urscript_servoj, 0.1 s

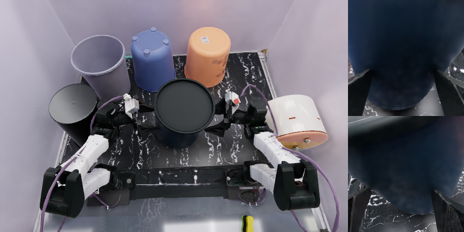R joints 4 61 21 26 -76 -1, 214 -126 187, 17 98 -6, 97 -18 -17, 87. L joints -12 60 26 26 68 4, 218 101 205, 16 -99 -5, -98 -17 7, 88. Camera -160 20 937, 47 0 -88, -2 -100 -1
servoj([0.0731, 1.0567, 0.3751, 0.4604, -1.3332, -0.0257]) # right
rq_move(2) # right
servoj([-0.2134, 1.0545, 0.4453, 0.4493, 1.1891, 0.0645]) # left
rq_move(1) # left

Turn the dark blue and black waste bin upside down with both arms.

servoj([0.1150, 1.1331, 0.3292, 0.7717, -1.3691, -0.0646]) # right
rq_move(6) # right
servoj([-0.2459, 1.1441, 0.3703, 0.7224, 1.2382, 0.0880]) # left
rq_move(4) # left
